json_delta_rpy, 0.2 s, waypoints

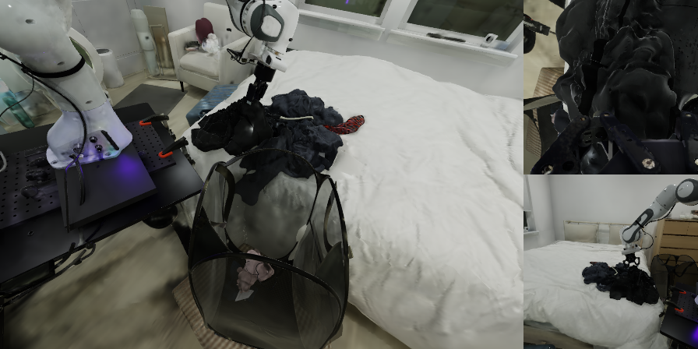R 504 -104 222, -36 4 -93, 84 45 -30, 55. Camera 49 -698 638, 47 49 -74, 79 -61 9

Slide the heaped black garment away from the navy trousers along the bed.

{"arm": {"position": {"x": -8.4, "y": 13.3, "z": 0.9}, "rotation": {"roll": 0.5, "pitch": -0.3, "yaw": -0.1}, "grip": 0.20}}
